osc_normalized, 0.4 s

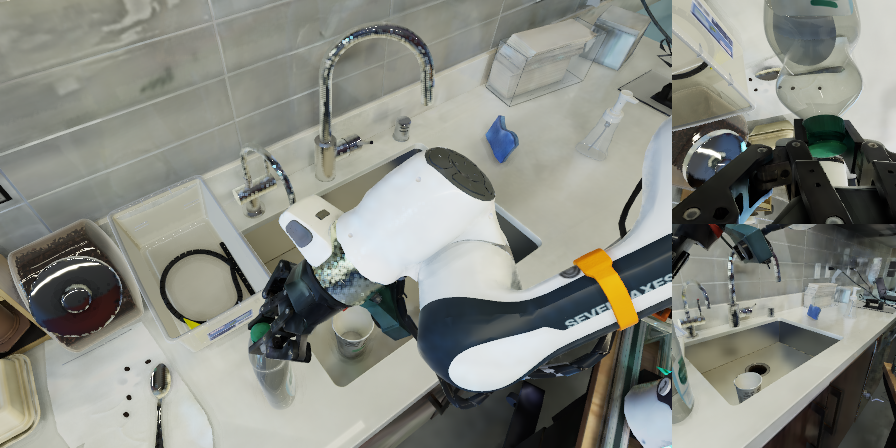R 619 339 399, 48 40 -78, -64 77 0, 29. Camera 412 491 931, 32 -54 -78, -86 -51 0

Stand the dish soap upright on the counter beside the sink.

[0.000, 0.005, -0.073, -0.001, -0.005, 0.002, 1.00]
